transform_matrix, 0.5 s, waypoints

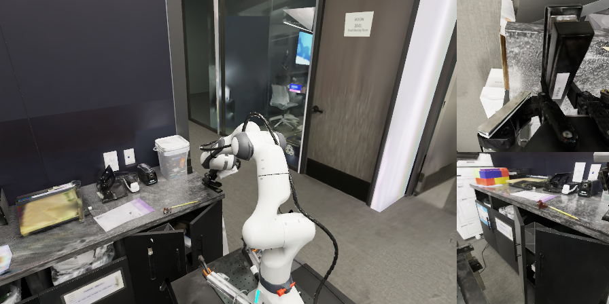R 736 -135 101, 41 7 -91, -16 99 1, 28. Camera -542 554 923, 77 -49 -40, -54 -84 0
matrix: -0.897 -0.161 0.412 0.736 -0.144 0.987 0.072 -0.135 -0.418 0.005 -0.908 0.101; gripper: 0.028

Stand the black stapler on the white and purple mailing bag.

matrix: -0.891 -0.187 0.414 0.785 -0.167 0.982 0.083 0.066 -0.423 0.004 -0.906 0.102; gripper: 0.000
